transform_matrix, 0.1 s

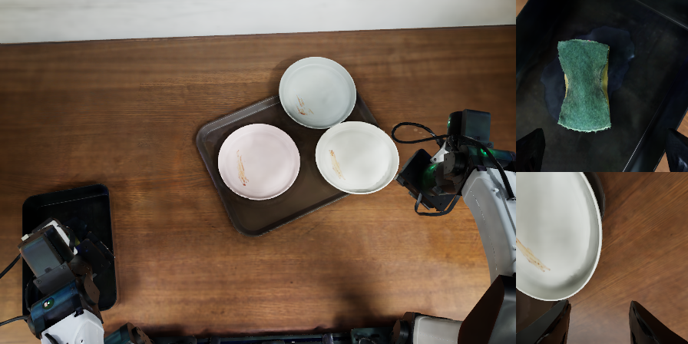R 299 -275 117, 24 16 -96, -64 -72 -28, 38. L 183 370 95, 41 35 -84, 64 -76 0, 76. Camera 35 22 916, 35 -1 -94, -4 -100 -1
right matrix: 0.734 -0.636 0.236 0.299 -0.676 -0.719 0.165 -0.275 0.065 -0.281 -0.958 0.117; gripper: 0.038
left matrix: 0.644 0.645 0.412 0.183 0.544 -0.764 0.346 0.370 0.538 0.002 -0.843 0.095; gripper: 0.076

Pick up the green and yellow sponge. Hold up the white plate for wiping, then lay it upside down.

right matrix: 0.653 -0.738 0.169 0.313 -0.756 -0.619 0.215 -0.279 -0.055 -0.268 -0.962 0.093; gripper: 0.035
left matrix: 0.605 0.709 0.362 0.178 0.612 -0.705 0.358 0.382 0.509 0.005 -0.861 0.084
